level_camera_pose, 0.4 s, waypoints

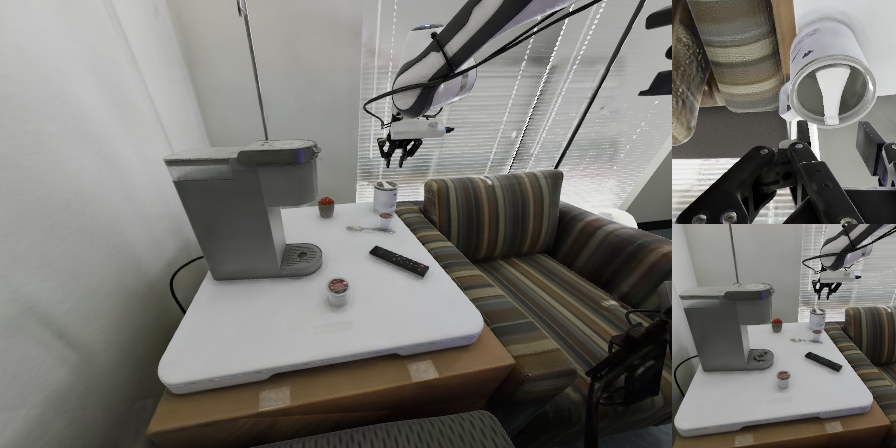R 194 190 725, 0 93 36, -100 1 -2, 40. Camera 375, -1 50 86, 100 2 0
R549547431500593536400501498040

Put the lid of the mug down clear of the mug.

R547548435501593537400500502039
